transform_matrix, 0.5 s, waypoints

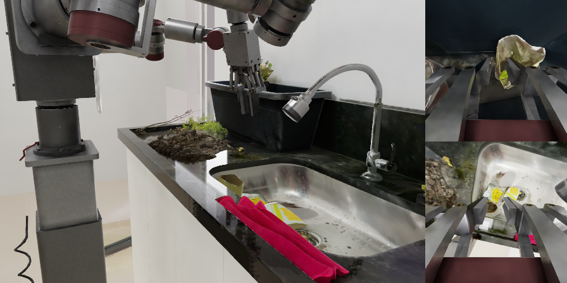R 403 -192 182, 20 6 -98, 24 -97 -1, 28. L 698 133 94, 51 -23 -83, -11 -97 20, 26. Camera -83 -1011 326, 41 88 -24, 91 -42 0
right matrix: 0.949 0.242 0.202 0.403 0.234 -0.970 0.061 -0.192 0.211 -0.011 -0.978 0.182; gripper: 0.028
left matrix: 0.856 -0.109 0.506 0.698 0.008 -0.974 -0.225 0.133 0.517 0.197 -0.833 0.094; gripper: 0.026

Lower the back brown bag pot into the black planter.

right matrix: 0.950 0.238 0.202 0.404 0.230 -0.971 0.061 -0.193 0.211 -0.012 -0.977 0.182
left matrix: 0.858 -0.096 0.505 0.697 0.021 -0.975 -0.221 0.137 0.513 0.200 -0.835 0.105; gripper: 0.028
